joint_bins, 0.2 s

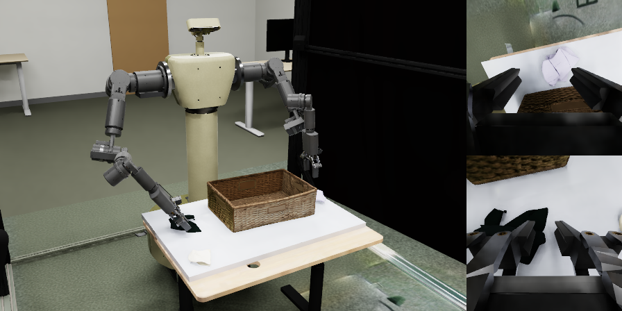R joints -61 72 100 -67 46 105 -88, 494 -295 44, 4 57 -82, 98 -17 -7, 32. L joints -124 -83 130 -101 -26 124 -126, 441 343 111, 2 9 -100, 98 -20 0, 75. Camera 1909 -836 874, -83 44 -34, 47 88 0

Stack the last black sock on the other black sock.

128 128 128 128 128 128 128 108 128 128 128 128 128 128 128 255
